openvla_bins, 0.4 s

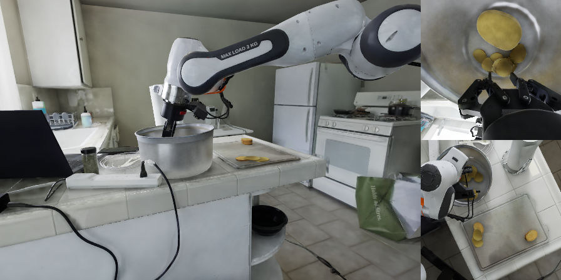R -150 33 713, -26 91 32, 5 34 -94, 57. Camera 243, -3 -98 -21

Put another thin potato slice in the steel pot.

131 125 128 128 128 128 165
